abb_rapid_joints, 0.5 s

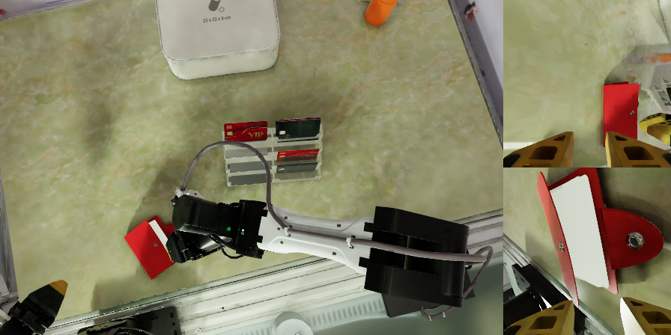R joints 65 116 68 -4 -23 64, 142 163 47, -13 68 -72, 11 -71 -69, 30. L joints 80 90 41 -76 41 66, 124 396 85, 58 -53 -62, 23 -62 75, 21. Camera 144 17 808, 16 -4 -99, -23 -97 0
T_ROB_R: MoveAbsJ [65.5,116.2,68.2,-3.8,-23.2,63.8], vmax, fine, tool0;
T_ROB_R: g_MoveTo 29.9;
T_ROB_L: MoveAbsJ [80.0,90.4,40.8,-76.2,40.6,65.8], vmax, fine, tool0;
T_ROB_L: g_MoveTo 20.8;

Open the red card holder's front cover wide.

T_ROB_R: MoveAbsJ [65.5,116.2,68.2,-3.8,-23.3,63.8], vmax, fine, tool0;
T_ROB_R: g_MoveTo 29.6;
T_ROB_L: MoveAbsJ [80.2,90.7,41.3,-79.5,41.3,66.4], vmax, fine, tool0;
T_ROB_L: g_MoveTo 22.0;
